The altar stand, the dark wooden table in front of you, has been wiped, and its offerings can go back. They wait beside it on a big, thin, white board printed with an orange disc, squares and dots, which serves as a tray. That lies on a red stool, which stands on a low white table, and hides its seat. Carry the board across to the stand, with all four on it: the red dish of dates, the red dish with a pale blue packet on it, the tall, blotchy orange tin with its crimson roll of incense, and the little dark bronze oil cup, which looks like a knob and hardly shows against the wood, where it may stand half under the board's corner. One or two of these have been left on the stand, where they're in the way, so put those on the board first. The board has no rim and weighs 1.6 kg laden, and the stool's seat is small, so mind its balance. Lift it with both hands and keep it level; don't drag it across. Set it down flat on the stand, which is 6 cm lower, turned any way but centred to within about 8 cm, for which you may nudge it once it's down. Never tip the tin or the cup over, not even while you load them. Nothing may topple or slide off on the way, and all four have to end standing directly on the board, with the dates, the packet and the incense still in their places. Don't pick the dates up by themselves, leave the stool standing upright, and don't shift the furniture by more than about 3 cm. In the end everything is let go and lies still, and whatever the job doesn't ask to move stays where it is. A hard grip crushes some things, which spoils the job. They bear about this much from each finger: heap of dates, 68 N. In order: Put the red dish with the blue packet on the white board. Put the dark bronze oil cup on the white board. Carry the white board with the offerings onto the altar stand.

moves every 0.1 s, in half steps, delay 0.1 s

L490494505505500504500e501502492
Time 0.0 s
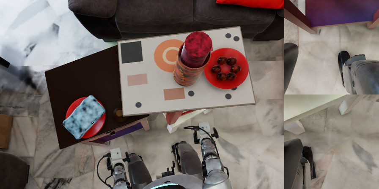C576 R555820281512581557597479510078e547740239 L446827251481585550597509522078e463745216

L469476517513500511500e499504477
L450458530524502518500e498504461
L452456531522502517500e496502465
L471470524513502511500e495500484
L491486516507500504500
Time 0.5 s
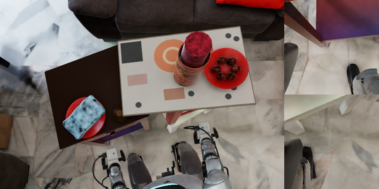C576 R555820281512581557597479510078e547740239 L440822254474577558596515522078e463746211

L496496505
L496498501
L495496503
L495496503
hold
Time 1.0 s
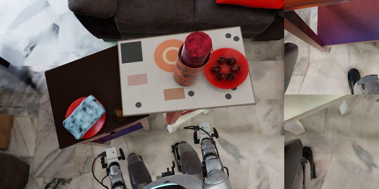C576 R555820281512581557597479510078e547740238 L439821255474576560596516523078e463746210

hold
hold
hold
R505484504507492490500 L501476503500510506492
R508466507516484478500 L503450505498518512492
R505448523524476472493 L505426518501526517488
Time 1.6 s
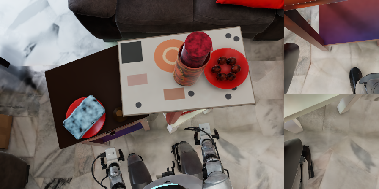C576 R557820279514581558596475511078e548741235 L439819253473576559596518521074e464746207

R500438538529472469493 L507416532504530520491
R507440530527472469492 L509420524502530520487
R514440523527474469495 L507422517502528521491
R516440522527474469493 L506424513502526521488
R516440522527474469495 L506424513502526521491
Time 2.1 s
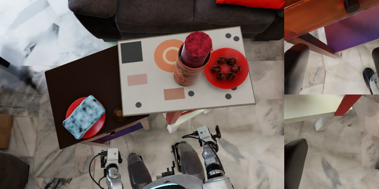C576 R559809282518566573584451523067e551741222 L440804255476573564595530502057e464743192

R517438520527474469493 L507426511502528520487
R518436516526474471495 L505430510500528521491
R520436517526474471493 L505432510500526521488
R520434517526474471495 L503434509500526521491
R520436515526474471492 L503434509502526520488
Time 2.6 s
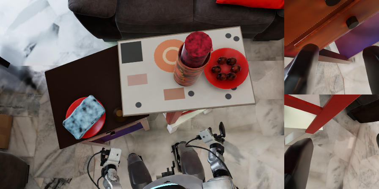C576 R564797285516547587565429527057e557739217 L442789257479570568588543482040e461739185

R523434514526476471495 L501438509502526521492
R527432513525476468492 L500438513502524521489
R527432513524476470494 L498440514500524521491
R527432513524476470491 L497444516500524521493
R527432513526476471494 L494446519502524521500
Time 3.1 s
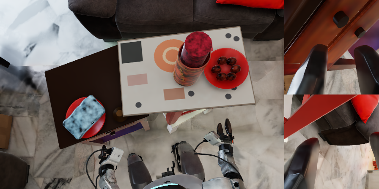C576 R570784288508529596542412523044e565735215 L443777259484568572576555466025e454735183

R531430514526476471494 L491450522502524521500
R535428515525476468500 L487450527502524521500
R538434514522480471500 L484454531502522521500
R533442515519484474500 L483458528503520518500
R530450512517488480500 L483464526503516516500
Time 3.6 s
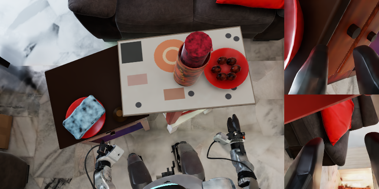C576 R575770291493512599518402513038e572730217 L442769263489567573561563451024e447732185

R521468507511494487500 L488474517503508509500
R520470509510496488500 L488480517503506509500
R520470510510496488500 L486480517503506509500
R520470510510494488500 L486480517503506509500
R518474510509496490500 L487482515503506509500
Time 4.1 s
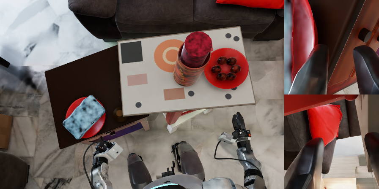C576 R578764293486506599508401507038e575727219 L441765267492566574553566447024e444730188

R517476507507498492500 L488482513504504508500
R517478507506500494500 L488484513504504508500
R517476507506498494500 L488484513504504508500
R515478507508498494500 L486482512504504508500
R517478507506498494500 L488482513502502507500
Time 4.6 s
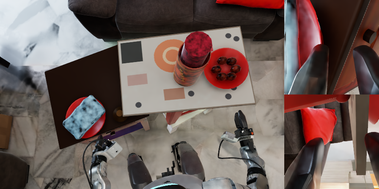C576 R579761294483503598503400504037e576726220 L441764268493566575548568445024e442730189

R515484505506500495500 L488484511503500505500
R515486505504502495500 L487486508
R514488502 L491490503
R511488504 L490490505
R511488504 L490490505
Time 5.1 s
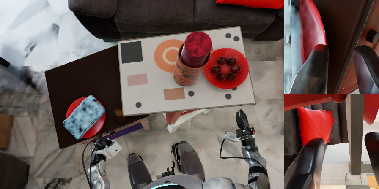C576 R579760295481502598501400502037e577725221 L440763269493566574547568444024e441729190

R511488504 L491490503
R510492501 L491490503
R506494500 L492492504
R502496501 L497496503
hold
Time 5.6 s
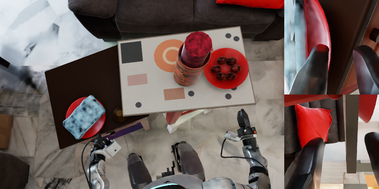C576 R580759295482501598500400501037e577725221 L439763269492566575547569445024e441729190

hold
hold
hold
L484508512
L467516523
L464524526
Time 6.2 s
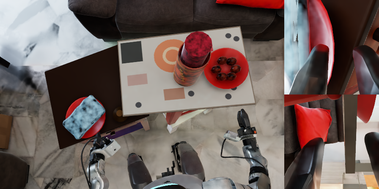C576 R580759295482501598500400501037e577725221 L438763271491565576546570445024e441730192

L472530523
L479532519
L486534519
L493524510
L501516504
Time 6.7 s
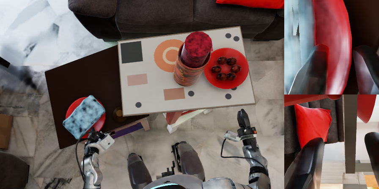C576 R580759295482501598500400501037e577725221 L431768276491565576545570445024e440731197

L504508499501500498476
L504504501501500496476
L504502501501500498490
L504500501501500498494
L504500501501500498494
